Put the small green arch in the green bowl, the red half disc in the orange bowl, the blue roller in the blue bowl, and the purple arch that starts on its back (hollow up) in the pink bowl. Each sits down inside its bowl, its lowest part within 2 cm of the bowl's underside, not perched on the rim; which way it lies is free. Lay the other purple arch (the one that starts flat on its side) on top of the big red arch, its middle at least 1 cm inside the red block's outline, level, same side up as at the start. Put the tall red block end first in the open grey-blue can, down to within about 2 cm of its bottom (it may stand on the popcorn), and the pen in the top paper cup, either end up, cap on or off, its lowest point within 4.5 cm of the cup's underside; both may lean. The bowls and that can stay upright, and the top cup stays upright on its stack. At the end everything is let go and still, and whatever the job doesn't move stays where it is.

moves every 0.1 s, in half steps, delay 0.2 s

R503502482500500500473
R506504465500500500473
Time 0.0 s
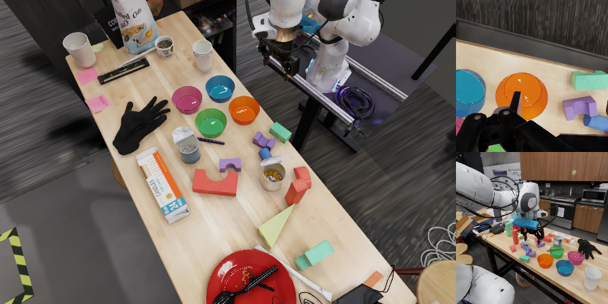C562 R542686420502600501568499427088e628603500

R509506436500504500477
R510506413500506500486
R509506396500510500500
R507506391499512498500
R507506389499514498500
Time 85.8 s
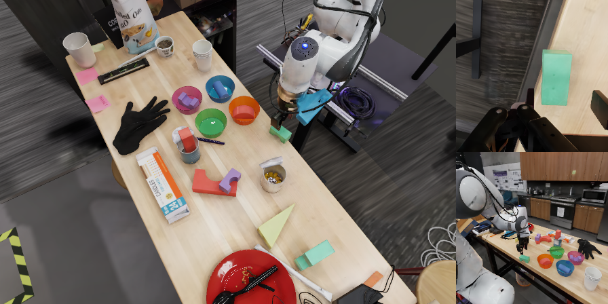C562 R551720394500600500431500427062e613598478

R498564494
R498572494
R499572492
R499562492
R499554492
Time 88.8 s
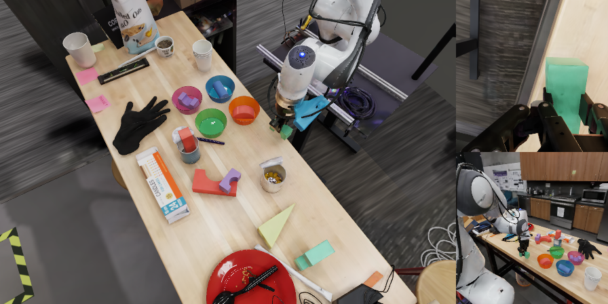C562 R550725393500600500431500428030e609598474

R501498504
R501504502
R503506501
R503506501
R504506499
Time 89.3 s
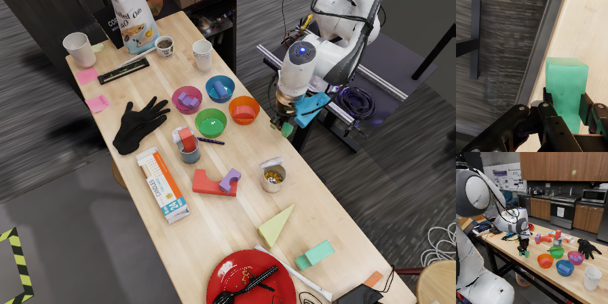C562 R550723393500600500432500427030e611598476

R501504497
R501502496
R499502496
R499502496
R497502497
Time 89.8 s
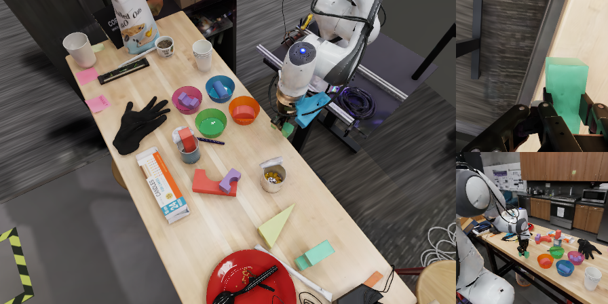C562 R550723394501600500432500427030e611598476

R482494502
R466488506
R443478512
R425468515
R412462520503496501490
R407462525504492501490
R406462528506486500490
R405464526506482500490
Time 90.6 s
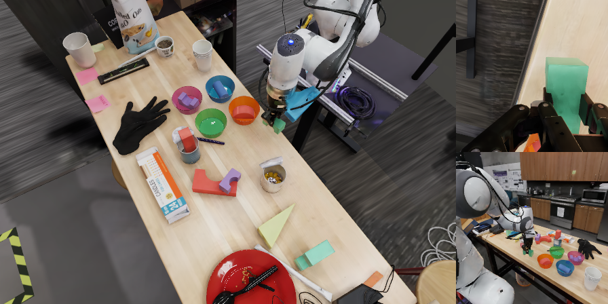C562 R541719396500600497431498427030e610598477

R405466526508480499490
R405468526508478499490
R403468524508476499490
R403470524508476499490
R401470525508476499490
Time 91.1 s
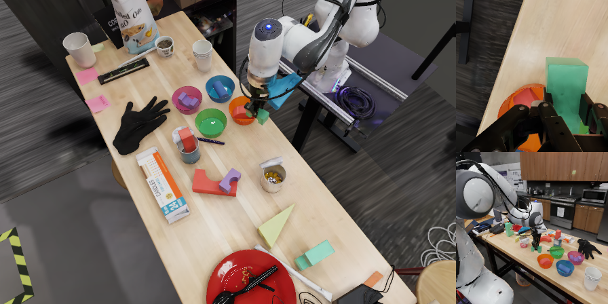C562 R524712401500600497440497420030e606598476

R402470527508476498490
R399474526508476498490
R397480524508476499490
R395494519508476499490
R395506514508476499490
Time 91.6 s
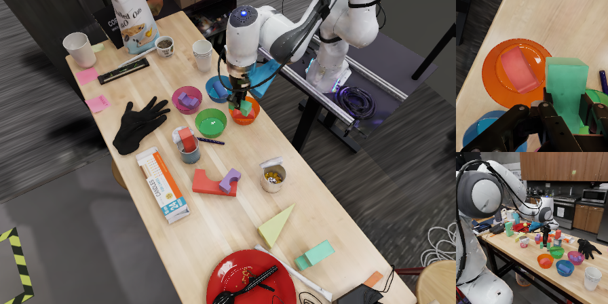C562 R510706405500600496451497413030e600599474

R401528506508476498490
R406546500510478497490
R417564491508480498490
R427576481508484499490
R438584476506488500490
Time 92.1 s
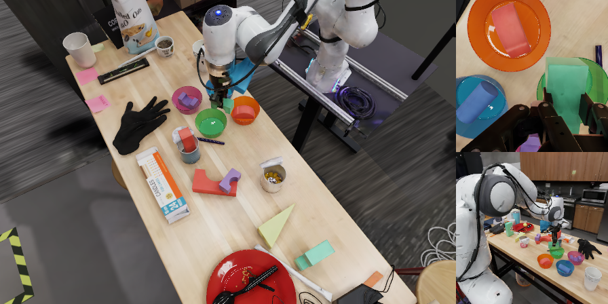C562 R495709407500600497463498407030e590601468

R448582475504492501490
R458562480504494501490
R467552481
R473542481
R477536480
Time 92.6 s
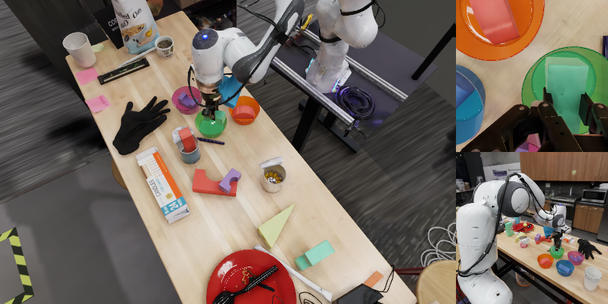C562 R488724404502600499468500405030e579605461

R480526483
R481524487
R482522491
R485522492
R485524492
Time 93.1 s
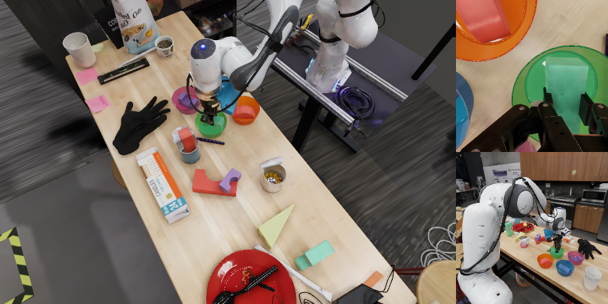C562 R487729402502600500469500405030e575608458

R485520492
R487520492
R487520493
R487516493
R489512493
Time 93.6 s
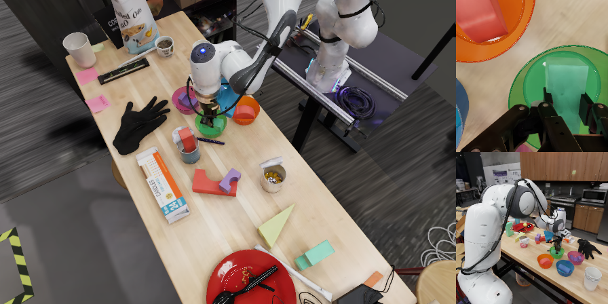C562 R487732402502600500469500405030e574608457

R489508493
R489506493501498502518
R489504493501498504518
R489504493501498502518
R491504497501498502511
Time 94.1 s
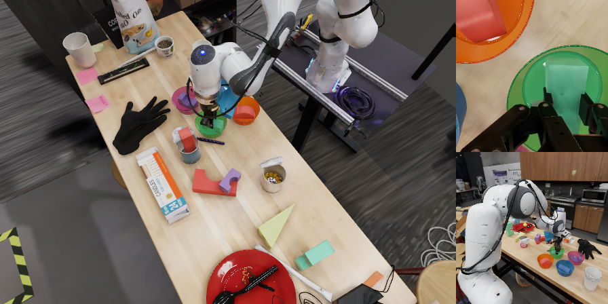C562 R487733402501600500469500405034e573609457

R491504499
R492502501
R494502502
R497500503
hold
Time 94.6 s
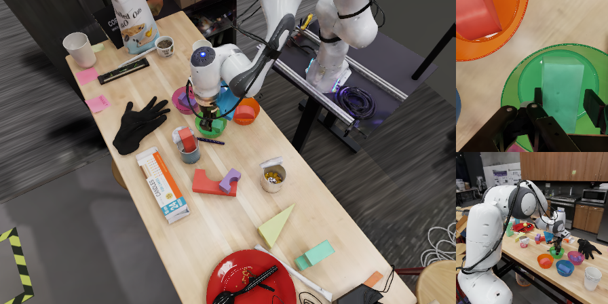C562 R486734401500600500470500405048e573609456

hold
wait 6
R500482500
R500464500
R504438501501500504500
R512416505504500505500
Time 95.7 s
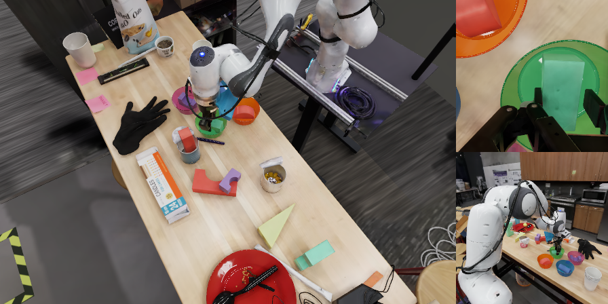C562 R485733401500600499470499405048e573609457

R527404500507498515500
R541402491509496522500
R560428472512494530500
R577458459512494532500
R580494449511494534477
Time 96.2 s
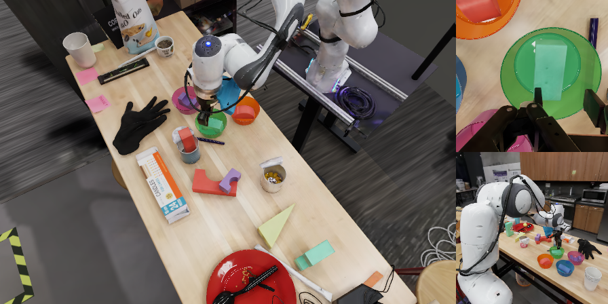C562 R484720399490599502473499404048e578606459

R572516450508494531477
R556522465503496524481
R543520476502498520490
R533514483502498518500
R529512485501500516500
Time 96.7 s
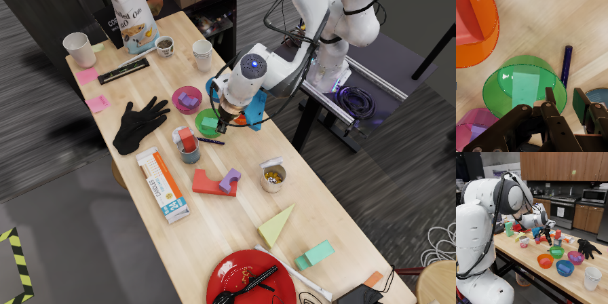C562 R494719388470595508478501402025e586603460

R529512485500500513500
R527510485499500511500
R524510488500500506500
R522510489
R520512490
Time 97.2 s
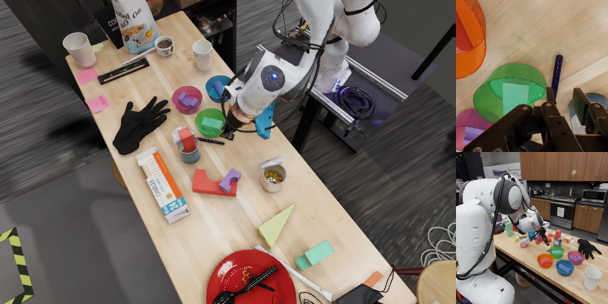C562 R498721384460591509480501402025e587603458

R520514490499502503500
R517514493
R513512496
R512510498
R508508499
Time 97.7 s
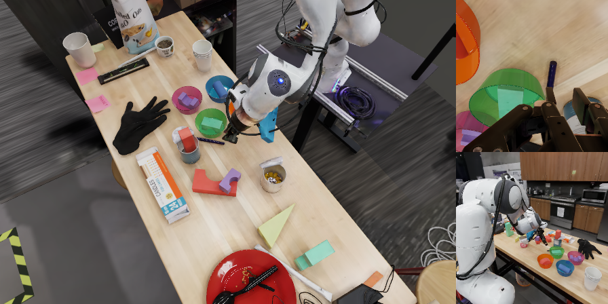C562 R500722382459591509481501402025e587604458

R508508499
R509506501
R505504503
hold
hold
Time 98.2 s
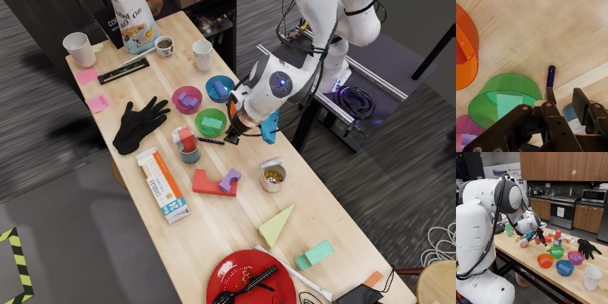C562 R501723382459591509480500402025e587604458

hold
hold
hold
hold
hold
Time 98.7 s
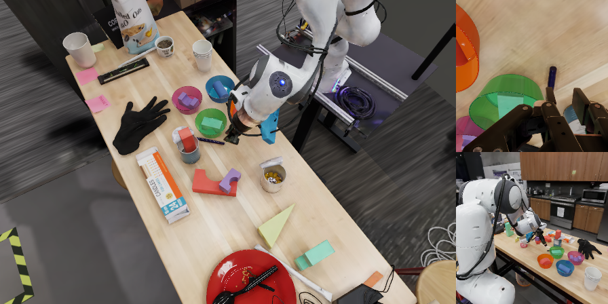C562 R501723382459591509480500402025e587604457

R494510500
R487524500
R480542502
R473558502
R471564501
R470564499
R470554497
R468544493
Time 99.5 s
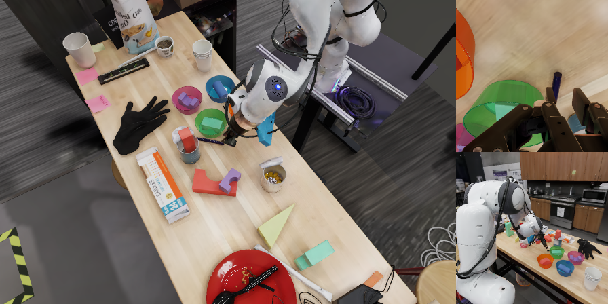C562 R498730383459591508480500402025e583606455

R470532493
R474524489
R478516490
R481510491
R482506491
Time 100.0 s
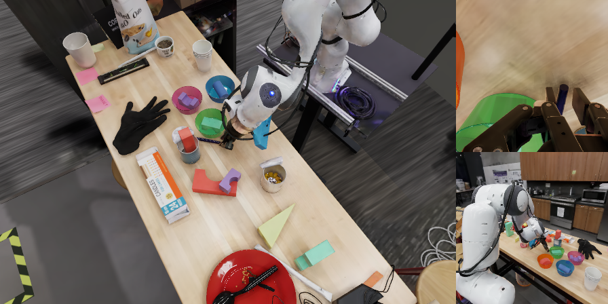C562 R496737384459591509480500402025e580608452

R483504493
R485504492501500502475
R486504494501500502475
R492504494500500500478
R497502497500500500488
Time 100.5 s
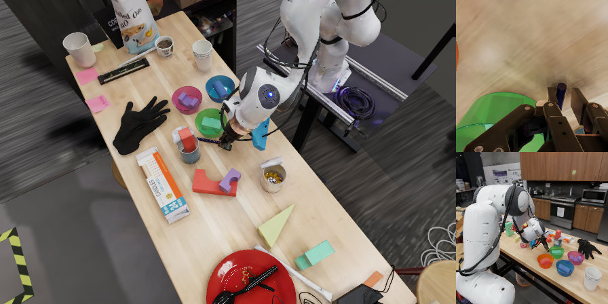C562 R494737384459591509480500402017e579609451

R499502498500500500491
R504502499499500498491
R503488495499500498491
R504476492
R504454486
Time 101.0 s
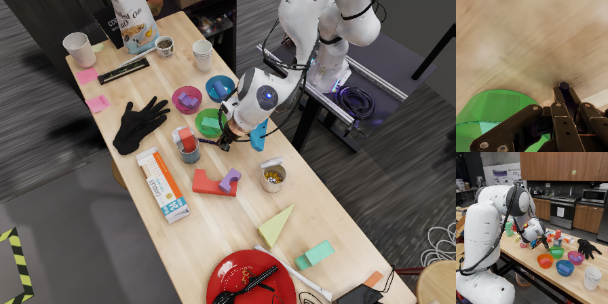C562 R493738383458591508480500402010e578609450

R503436484
R505426488
R508424493
R509440503
R512460511506498498491
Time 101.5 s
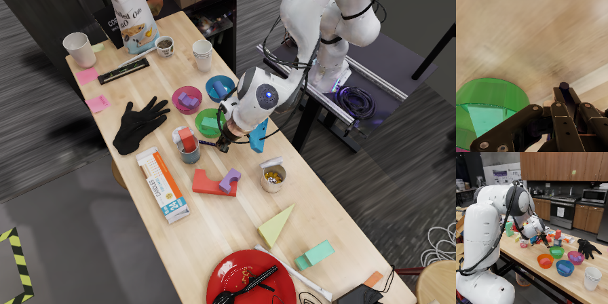C562 R492732378458590507479498402010e579609451

R513476515505498496491
R514484517505498496491
R513484515505498496491
R513484515505498496491
R512484513
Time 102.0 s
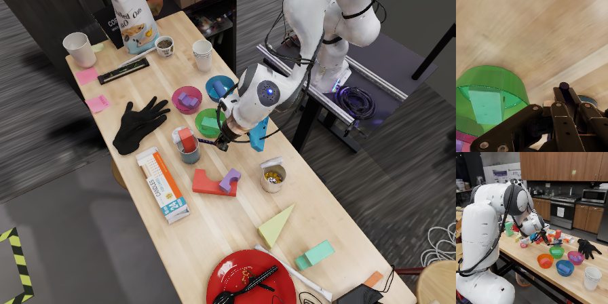C562 R492727378458590507479498402009e580608452

R511486509
R511492507
R510498505
R508504504
R504504501
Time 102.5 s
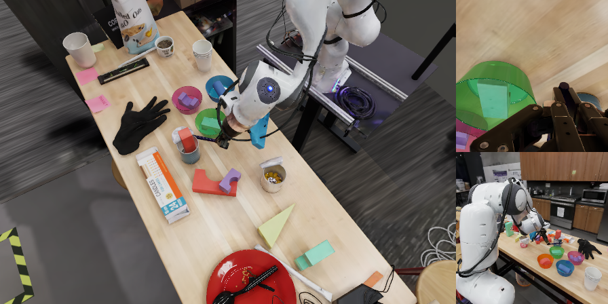C562 R493725379459591509480500402009e582607453

hold
hold
hold
hold
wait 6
R499486509
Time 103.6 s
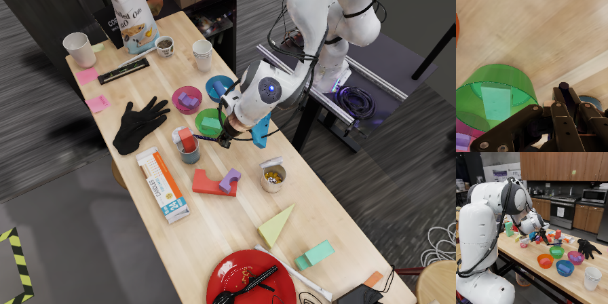C562 R494725380459591509480500402009e583606455

R500472521499498498491
R504456545498496494491
R507446569499492490491
R511444589500486485491
R515444600500482481491
R520448603498476475491
R522452602500474473491
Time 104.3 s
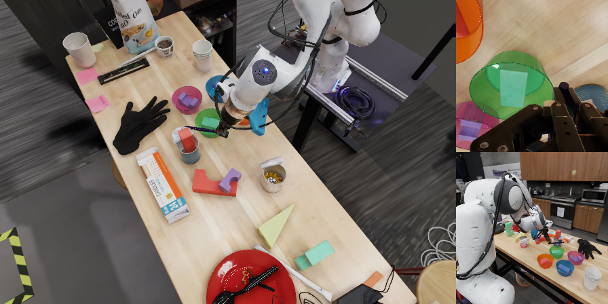C562 R493718387464593506483499402009e587603460

R523454600501472470491
R523454598501472470491
R520456596500472468491
R518456595502472468491
R511456595503472470491
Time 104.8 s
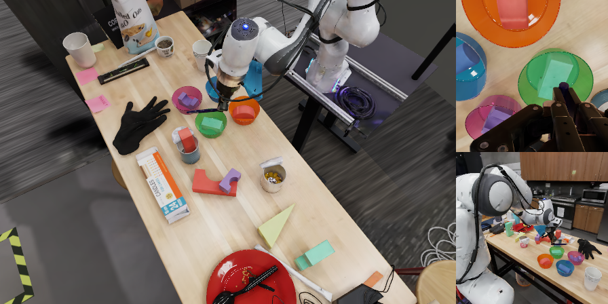C562 R495709404481598500496500400009e594600470

R506454591503472470491
R499452589505472469491
R494452588505472469491
R487450586507472468491
R485452585507474468491
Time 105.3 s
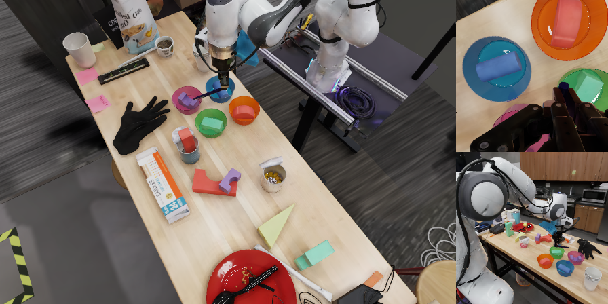C562 R498701421501600500513500401009e597599476

R479454584509474470491
R472458584511474469491
R466460584513474469491
R460462584515474468491
R456462587517474467491
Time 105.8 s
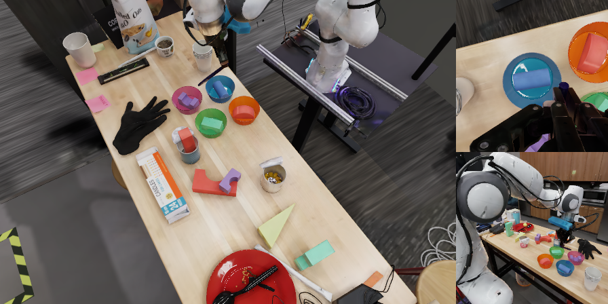C562 R499691438519598504529498404009e595599477

R451462591519474469491
R447462592522474470491
R444460593522474470491
R442460594524474471491
R440460597524474471491
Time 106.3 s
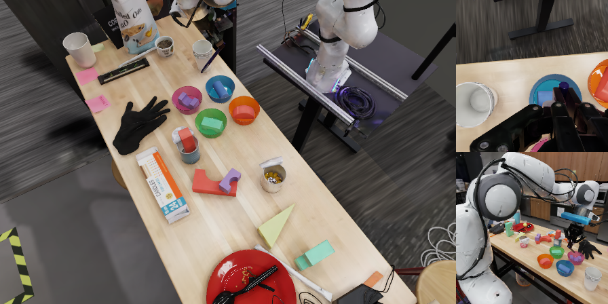C562 R496683452536592514543497410009e585602472

R441464598526474471491
R439466599526474471491
R437480600525476473491
R438492602526476475491
R443522592522480478491
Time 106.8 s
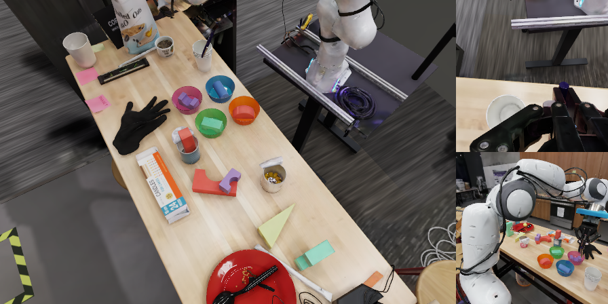C562 R489675470548581533559498419009e571608467

R449544583521484481491
R461568561517490486491
R468576544513492489491
R470562532511494494491
R477556526508494499491
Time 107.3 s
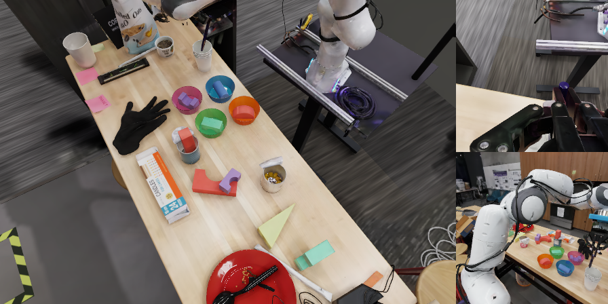C562 R484682481553573543565498424009e563613464

R480550523507496502491
R484548524507496502491
R488536523507498502491
R488534521507498502491
R487532519507500502491
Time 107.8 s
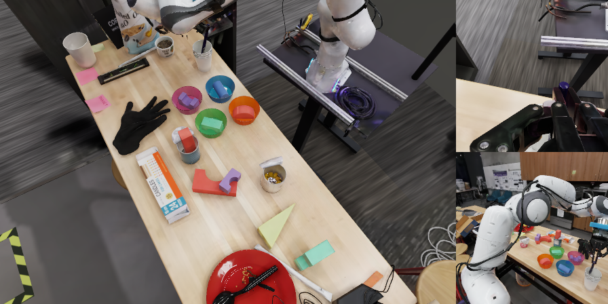C562 R482692482554571545567497426009e559616462

R487532519505500503491
R487532519505500503491
R488530516505500503491
R488530516506500505491
R488530514506500505491
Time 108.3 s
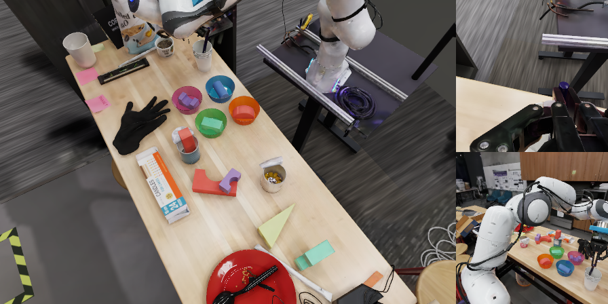C562 R482695483554571546567497426009e559617462

R488528514506502505491
R490522514505502503491
R490518514508502504491
R487516512506502505528
R487514512506502505528
